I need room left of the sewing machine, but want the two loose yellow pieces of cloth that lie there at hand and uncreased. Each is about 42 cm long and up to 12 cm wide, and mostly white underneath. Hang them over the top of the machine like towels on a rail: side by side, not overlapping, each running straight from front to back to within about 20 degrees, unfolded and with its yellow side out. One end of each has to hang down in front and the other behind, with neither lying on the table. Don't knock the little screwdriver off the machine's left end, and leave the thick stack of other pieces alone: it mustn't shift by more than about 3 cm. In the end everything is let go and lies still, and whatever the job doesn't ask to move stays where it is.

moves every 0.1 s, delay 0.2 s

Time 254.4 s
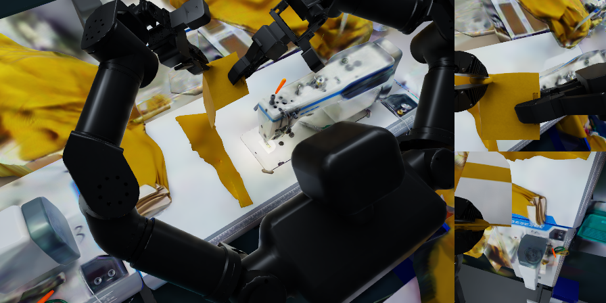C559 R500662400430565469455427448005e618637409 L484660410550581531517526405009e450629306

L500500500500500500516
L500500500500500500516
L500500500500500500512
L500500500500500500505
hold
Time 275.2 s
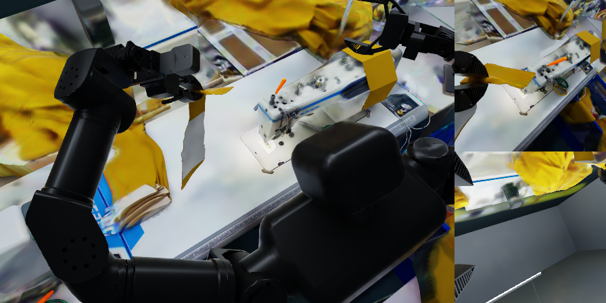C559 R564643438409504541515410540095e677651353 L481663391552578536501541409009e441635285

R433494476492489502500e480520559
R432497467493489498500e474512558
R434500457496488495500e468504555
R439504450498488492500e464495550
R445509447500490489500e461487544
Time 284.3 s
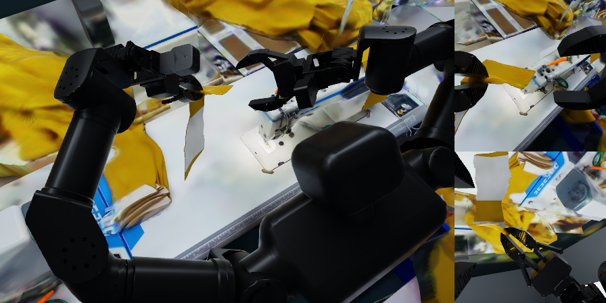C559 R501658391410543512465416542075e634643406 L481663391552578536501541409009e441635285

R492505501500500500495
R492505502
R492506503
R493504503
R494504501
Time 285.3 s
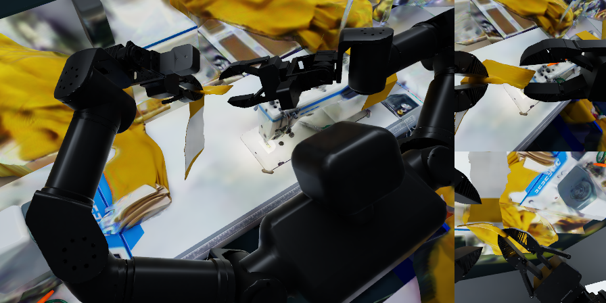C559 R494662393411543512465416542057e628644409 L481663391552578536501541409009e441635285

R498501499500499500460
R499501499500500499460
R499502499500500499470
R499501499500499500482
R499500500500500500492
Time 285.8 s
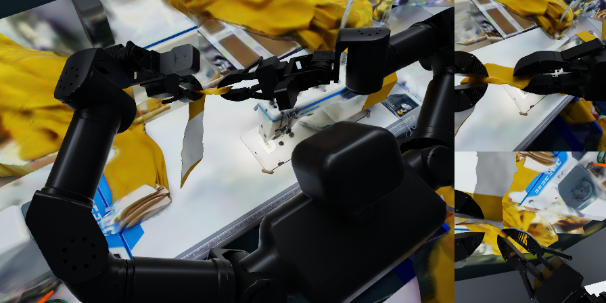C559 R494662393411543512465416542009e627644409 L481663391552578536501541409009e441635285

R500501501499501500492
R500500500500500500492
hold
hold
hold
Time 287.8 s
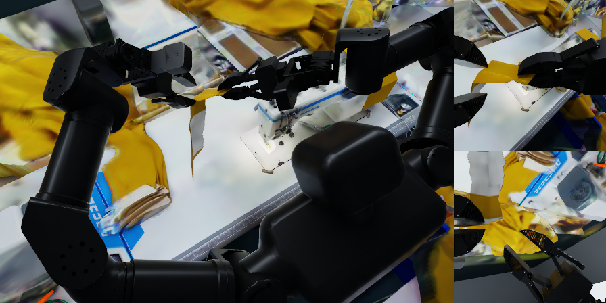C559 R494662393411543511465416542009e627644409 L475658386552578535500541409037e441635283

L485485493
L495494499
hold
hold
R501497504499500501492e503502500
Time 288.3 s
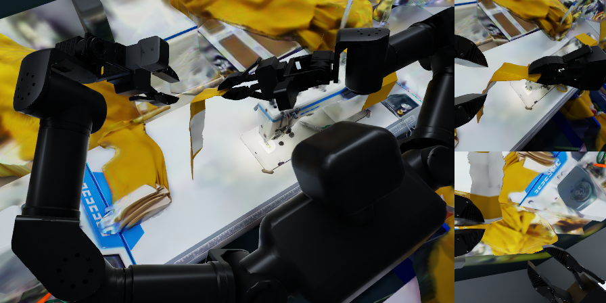C559 R494662393411543511465416542009e628644409 L469652383552578536500542409038e441635281

R504491514499501504492e512507498
R511482531498504507492e524514495
R521476544498506509492e535519491
R531472556499507511492e544523484
R544474565501509511492e550526477
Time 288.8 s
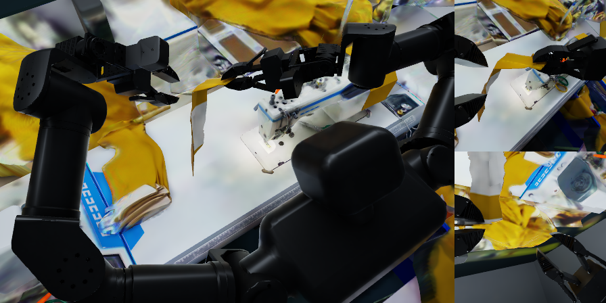C559 R498656403407535514474414544009e637649406 L469652383552578536500542409038e441635281

R557480571503511510492e552526469
R569487570506512507492e552523460
R579497566507514502492e549519453
R584505557508514498492e543515449
R585510546509513495492e537510446
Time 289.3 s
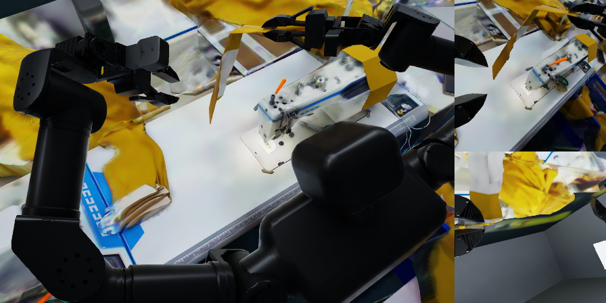C559 R529647437408521533493408539009e661660389 L469651383552578536500542409038e441635281

R584516537508513492492e530504446
R577519526507512490492e523500450
R564518517505509490492e516498458
R548514510503507492492e510497469
R530508506502505495492e505498481
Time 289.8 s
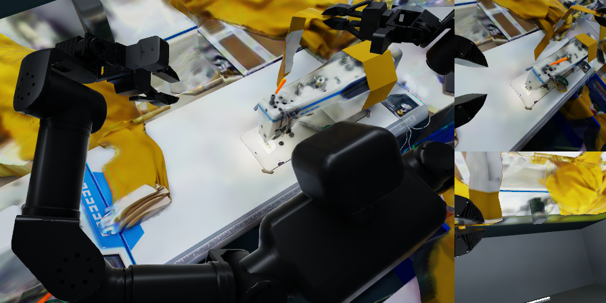C559 R569654453420527553486405527009e676664366 L469651383552578536500542409038e441635281

R512503502e502499492
R502500501
hold
hold
hold
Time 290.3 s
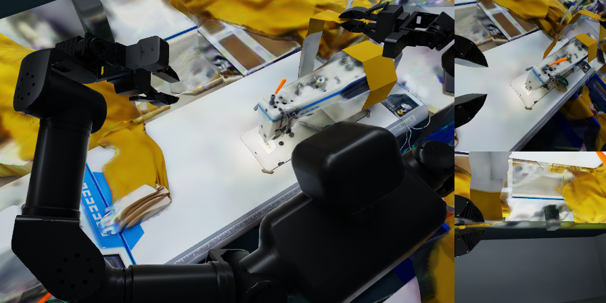C559 R576656454423529557483405526009e678663358 L469651383552578536500542409038e441635281

hold
R511504490501500502492
R520509480503500503492
R524513476504501503492
R514509482
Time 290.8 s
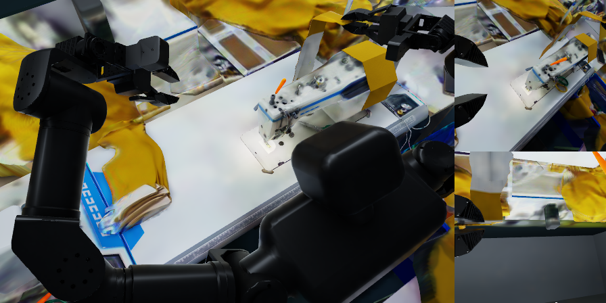C559 R581658451423526558485404524009e679664352 L469651383552578536500542409038e441635281

R513510482502500502492
R516512477504499503492
R521515476504500503492
R513510484503500502492
R511512484503500503492
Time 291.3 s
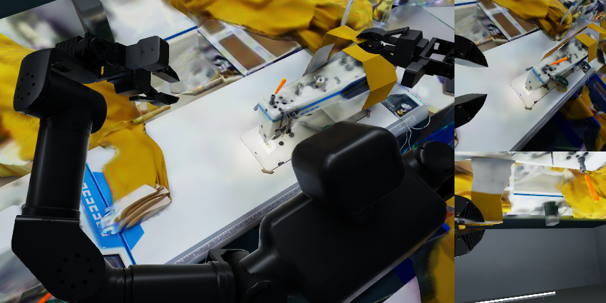C559 R590664440422519559489402517009e680667334 L469651383552578536500542409038e441635281

R513517478506500504493
R517521476506501505493
R510513484503500504493
R508515486504500504493
R510521482507499505493
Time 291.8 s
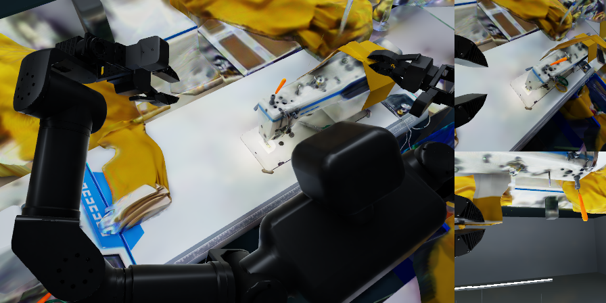C559 R596672431422511561493401510009e677673319 L469651383552578536500542409038e441635281

R514526480506500506493
R509516488504501504493
R508517489505501505493
R508523485508500506493
R511529484507500507493
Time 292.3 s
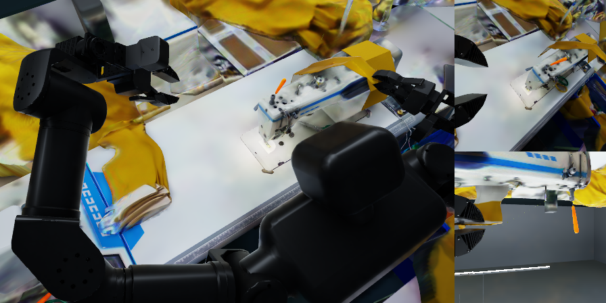C559 R601683422421498561500400497009e672683309 L469651383552578536500542409038e441635281

R507518490505500505493
R507518492505501505493
R507525488507500505493
R509529488507500506493e485523494
R506518493505500505492e492511497
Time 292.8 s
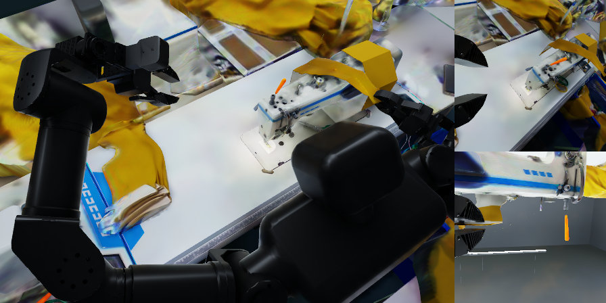C559 R605696415421484560508401485009e665695304 L469651383552578536500542409038e441635281

R504516494504500504493
R504516493505500504493
R504515495503501504493
R503511496503501503493e501498500
R502509497503500503493e505493501
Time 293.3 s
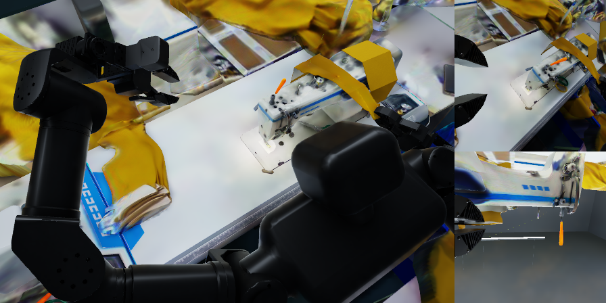C559 R608706411423474558514404477009e660702302 L469651383552578536500542409038e441635281

R501509497
R501506498501500501493
R501505498
R501504498502500502493e506493502
R501503498e508490503
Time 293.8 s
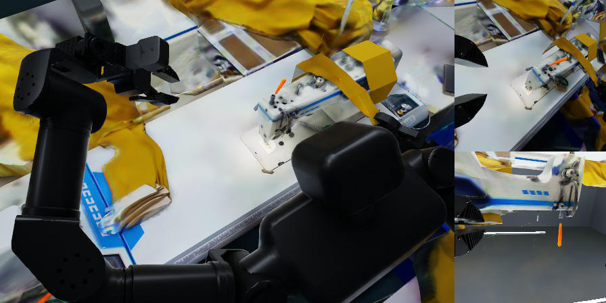C559 R609710410423471557516405473009e660702303 L469651383552578536500542409038e441635281

R499506498
R500505498501500501493
R500502499
Re506493502
Re506492502
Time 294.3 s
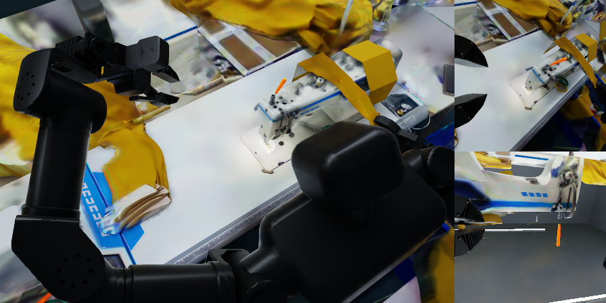C559 R609712409424468556518406471009e662700303 L469651383552578536500542409038e441635281

R498500499
hold
hold
hold
R499499500500500500530
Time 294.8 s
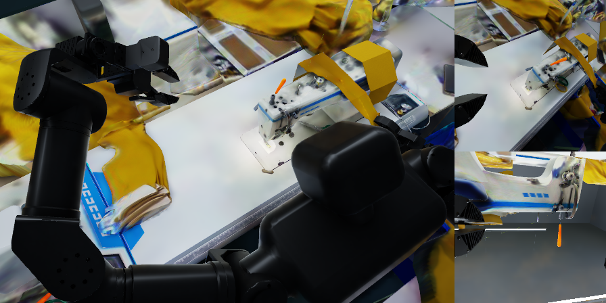C559 R610712409424468557518406471009e663699303 L469651383552578536500542409038e441635281

R500499500500500500530
R500500500500500500524
R500501500500500500510
hold
hold
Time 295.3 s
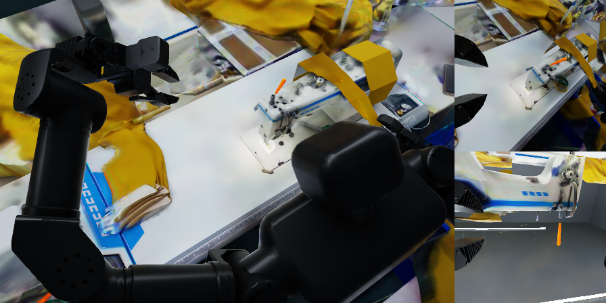C559 R609712409424467557519406471035e663699303 L469651383552578536500542409038e441635281

hold
hold
R508505488500500500540
R513509479500500500540
R515511480499501500540
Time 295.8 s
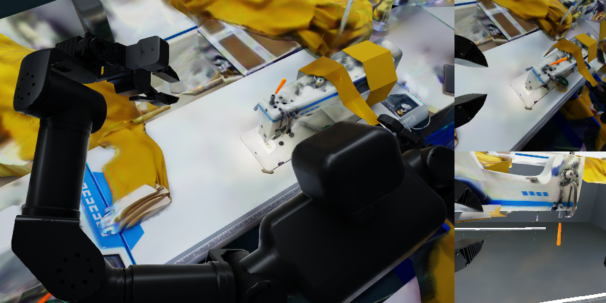C559 R610712407424467555519407470046e663698303 L469651383552578536500542409038e441635281

R512508484499500500530e506481495
R510506487499500499519e509479498
R504506492499500499510
R504492493
R507481490e505473493
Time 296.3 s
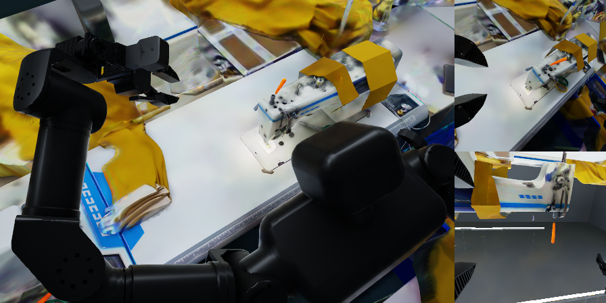C559 R615716400424468556518406471094e664691299 L469651383552578536500542409038e441635281

R505486492e506477496
R500497497
hold
hold
hold
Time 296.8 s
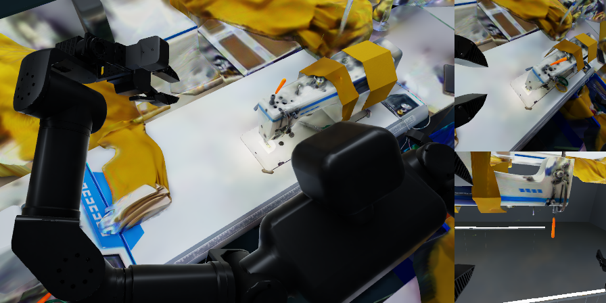C559 R617711397424467557519406471095e665685298 L469651383552578536500542409038e441635281

hold
hold
hold
hold
hold
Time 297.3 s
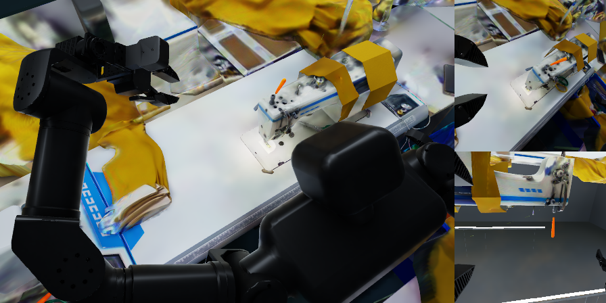C559 R617711397424467556519406471095e665685298 L469651383552578536500542409038e441635281

hold
hold
hold
hold
hold
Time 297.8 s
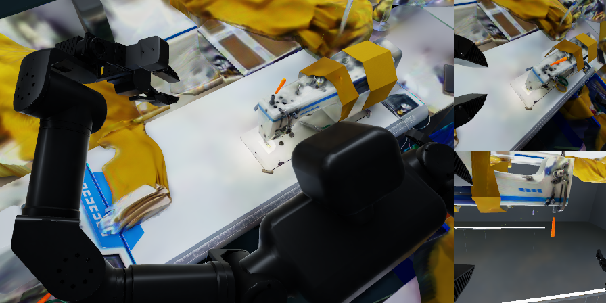C559 R617711397424467556519406471095e665685298 L469651383552578536500542409038e441635281

done
